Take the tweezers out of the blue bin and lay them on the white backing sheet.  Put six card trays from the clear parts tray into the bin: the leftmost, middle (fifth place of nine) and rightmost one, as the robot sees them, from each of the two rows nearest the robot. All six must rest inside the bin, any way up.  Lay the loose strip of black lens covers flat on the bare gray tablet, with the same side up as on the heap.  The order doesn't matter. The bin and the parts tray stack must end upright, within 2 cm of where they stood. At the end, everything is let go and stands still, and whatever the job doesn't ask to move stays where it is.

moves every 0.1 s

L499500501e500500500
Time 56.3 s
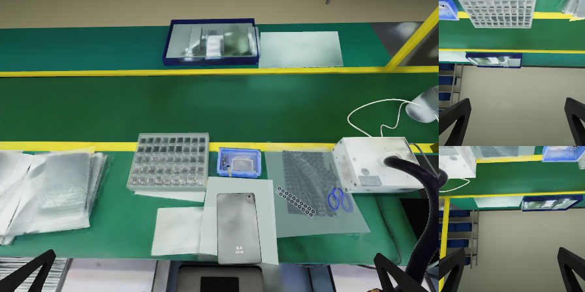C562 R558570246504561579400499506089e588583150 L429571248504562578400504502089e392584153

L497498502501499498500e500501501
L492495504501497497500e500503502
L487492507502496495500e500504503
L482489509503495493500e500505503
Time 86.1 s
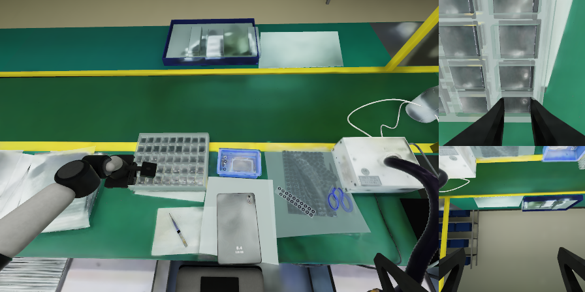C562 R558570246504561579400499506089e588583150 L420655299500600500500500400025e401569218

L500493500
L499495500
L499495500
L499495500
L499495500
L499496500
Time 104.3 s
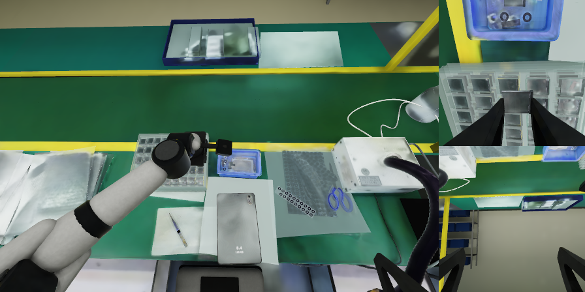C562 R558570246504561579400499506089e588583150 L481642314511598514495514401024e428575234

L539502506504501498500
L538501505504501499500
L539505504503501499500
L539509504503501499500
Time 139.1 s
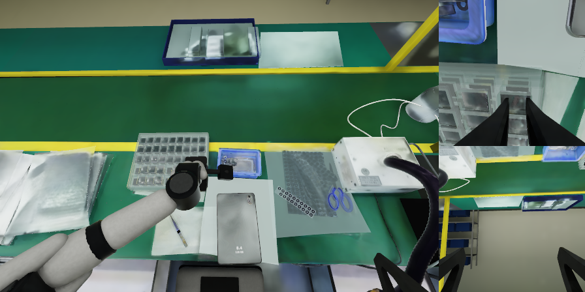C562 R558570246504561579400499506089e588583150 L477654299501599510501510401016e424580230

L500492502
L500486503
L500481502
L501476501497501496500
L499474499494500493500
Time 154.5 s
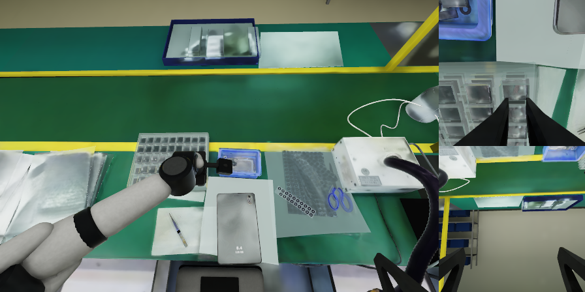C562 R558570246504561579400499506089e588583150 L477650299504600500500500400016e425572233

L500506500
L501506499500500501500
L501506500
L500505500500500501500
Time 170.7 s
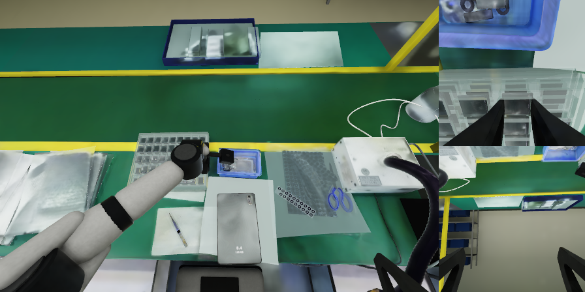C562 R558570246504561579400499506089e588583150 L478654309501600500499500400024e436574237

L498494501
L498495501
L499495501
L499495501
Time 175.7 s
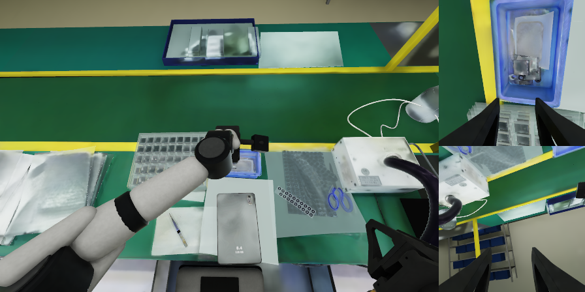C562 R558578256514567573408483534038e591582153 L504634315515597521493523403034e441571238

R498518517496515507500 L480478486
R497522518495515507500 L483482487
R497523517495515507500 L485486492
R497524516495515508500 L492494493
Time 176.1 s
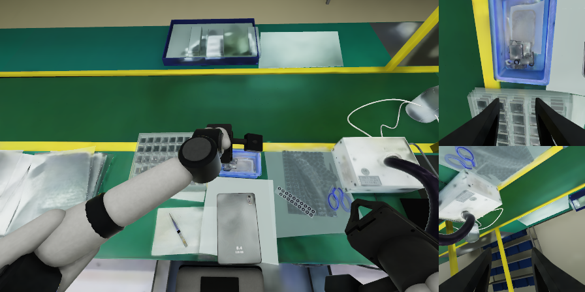C562 R558586265524573565423474558038e594576160 L498627312515596522494523403034e433568237

R497524516495515508500 L496499495
R497524515495516508500 L498500496
R497524514495516508500 L498500496
R498524514496515507500 L498500496
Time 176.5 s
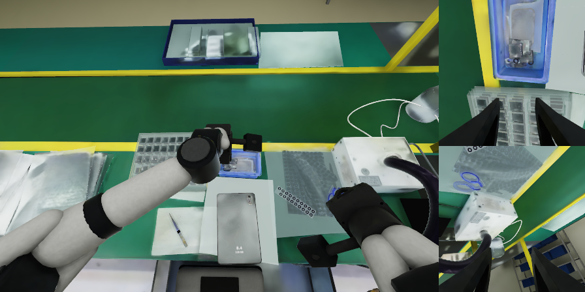C562 R558595271528580554442469576038e596571170 L497627311515597521494523403034e432567237

R498524513496515507500 L498500496
R499524513496516508500 L499500498
R499524513496516508500
R499525511496516508500
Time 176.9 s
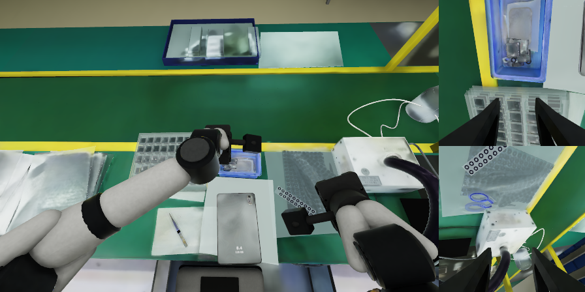C562 R558605276530586542466468589038e597566182 L497627311514597521494522403034e432567237

R498524510496516508500
R498526509496515508500e495479532
R498526510496515508500e493479531
R498519510498515508500
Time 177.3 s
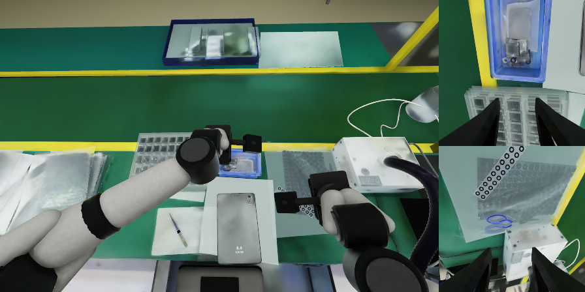C562 R558617279527592529492472596038e594560194 L497627311514597520494522403034e432567237

R499519511499516508500
R500528505496517508500e489497523
R498532502495516508500e489494524
R499528503496515508500
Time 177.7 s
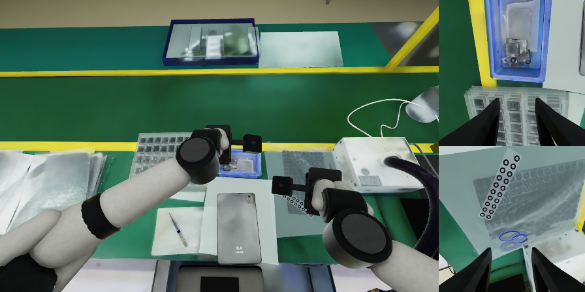C562 R558627281520596520519476595038e590559203 L497627311514597520494521403034e432567237

R501524505497516508500
R502526503496517508500
R501528500495515507500
R500517501497509504500
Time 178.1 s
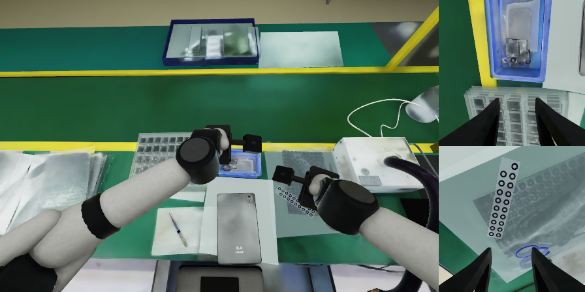C562 R558637282513599511541484590038e587558209 L497627311514597520494521403034e432567237

R500512502498507503500
R500513502499508504500
R501514501498508504500
R499511502499506503500
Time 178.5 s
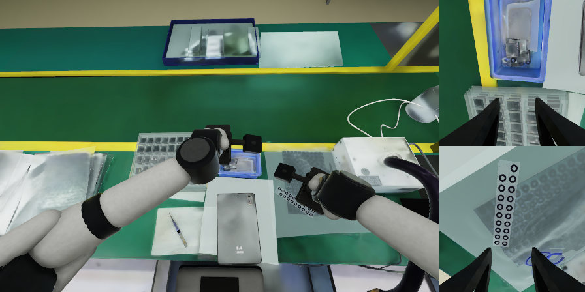C562 R558642283509599508552489585038e585557212 L497627311514597520494521403034e432567237

R499507502500503502500
R499506501499503502500
R500506502499504502500e495492507
R500508502499504502500e494491508
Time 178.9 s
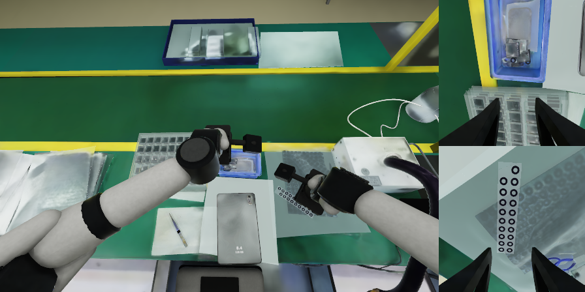C562 R559646282506600505557493582038e584557214 L497627311514597520494521403033e432567237

R500506503500504502500
R500501506501503501500
R499501503
R498501500e497494503
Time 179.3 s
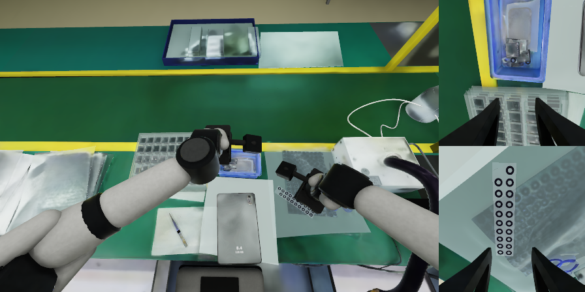C562 R559646283505600505560493579038e583556215 L497627311514597520494521403033e432567237

R498501500e498493503
hold
R498499502
hold
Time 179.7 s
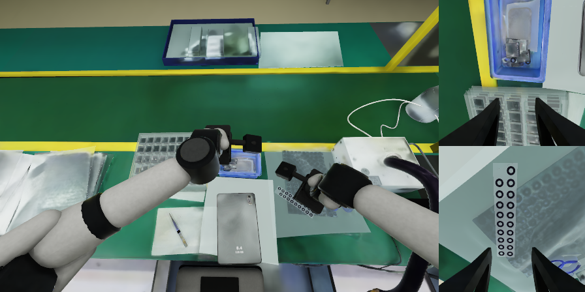C562 R559647283505600505560493579038e582555216 L497627311514597520494521403033e432567237

hold
hold
hold
hold
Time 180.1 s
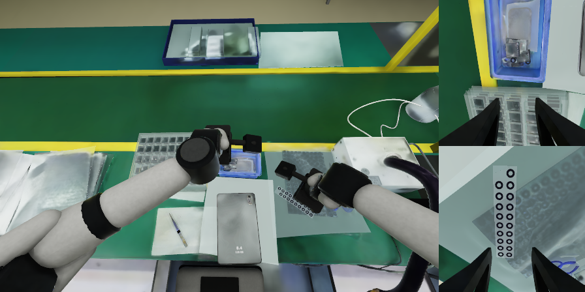C562 R558646283505600505560493580038e582555216 L497627311514597520494521403033e432567237

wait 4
R498506499501501500500
R495512500502501499500
R493520498502502499500
R493521498502502498500e490501511
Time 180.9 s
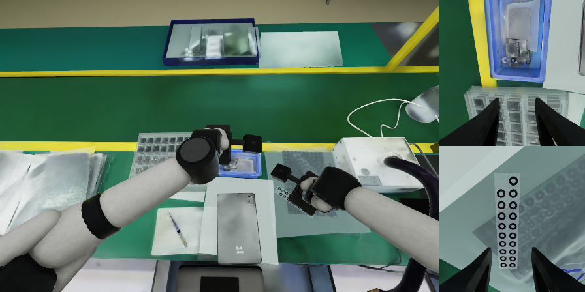C562 R556652283506599509561490578038e581557218 L497627311514597520494521403033e432567237

R497514500e491495511
R499510501
R499506505
R499509503
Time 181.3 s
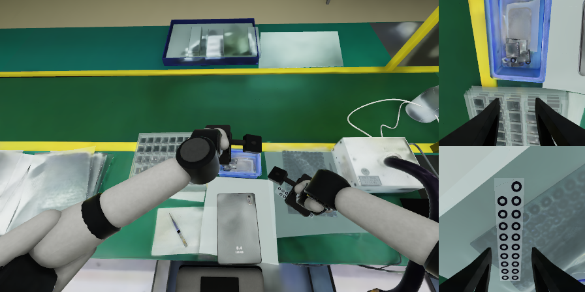C562 R556656284508599509561488578038e578556221 L497627311514597520494521403033e432567237

R499508500e491491509
R500508499e489488510
R501504502
R497503505
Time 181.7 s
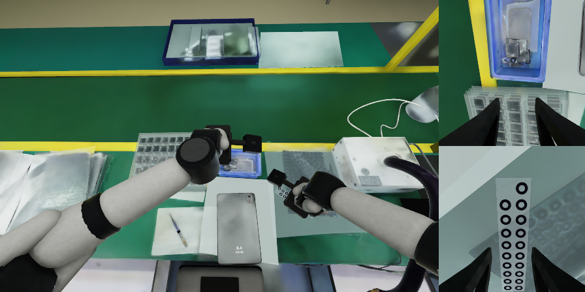C562 R556659283508599508562489578038e575554224 L497627311514597520494521403033e432567237

R500504502
R501504502e492493506
R500506500e491493507
R501502501500500499495
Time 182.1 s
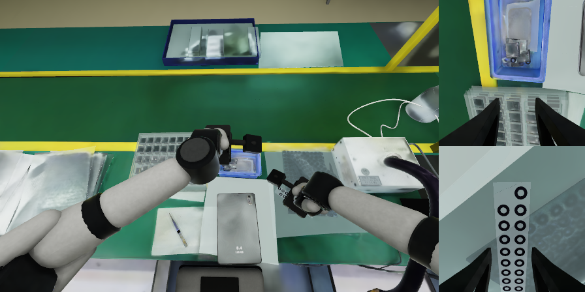C562 R556661284507599509562489578037e573553226 L497627311514597520494521403033e432567237

R499500501501500500495
R500500500500500500495
R500500500500500500495
R500500500500500500495
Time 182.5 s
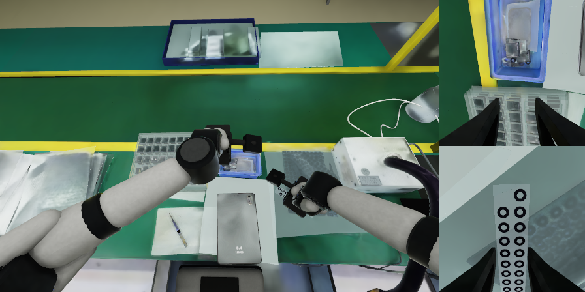C562 R556661284507599509562488578030e573553226 L497627311514597520494521403033e432567237

R501500500500500500495
R500500500500500500495
R500500500500500500495
R500500500500500500495
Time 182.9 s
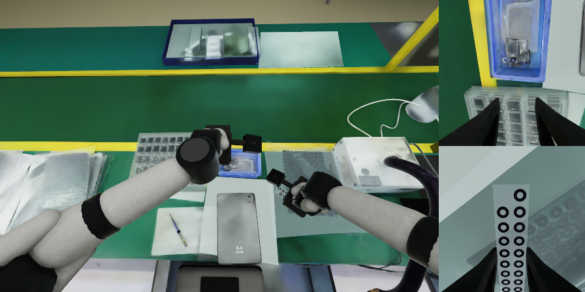C562 R556661284507599509562488578027e573553226 L497627311514597520494521403033e432567237

R500500500500500500508
hold
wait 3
R500497500
R500493500
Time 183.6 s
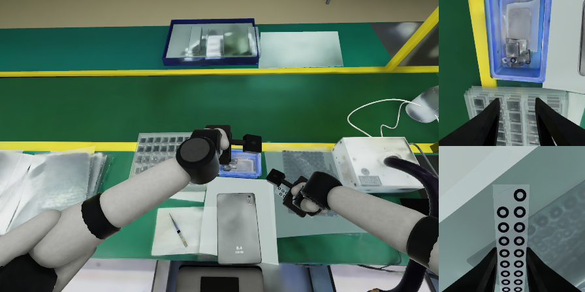C562 R556661284507599510562488578027e573552226 L497627311514597520494521403033e432567237

R500487500
R502482500500499500500
R502480500499494500500
R501480500499489500500e500478496
